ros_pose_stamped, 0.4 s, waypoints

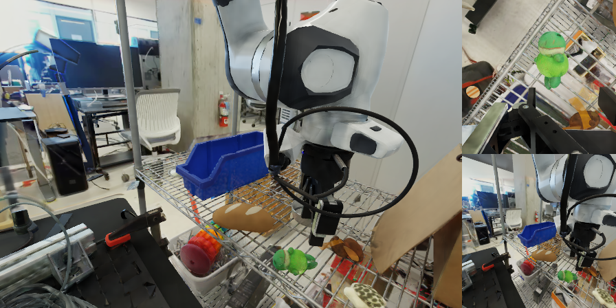R 555 -64 86, 0 2 -100, 69 73 2, 69. Camera 226 -239 352, 58 74 -35, 80 -60 4
pose: {position: {x: 0.5551, y: -0.0640, z: 0.0863}, orientation: {x: -0.369, y: -0.929, z: -0.009, w: 0.001}}
gripper: {position: 0.0689}

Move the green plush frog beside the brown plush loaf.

pose: {position: {x: 0.5383, y: -0.0578, z: 0.0949}, orientation: {x: -0.346, y: -0.938, z: 0.000, w: 0.001}}
gripper: {position: 0.0683}
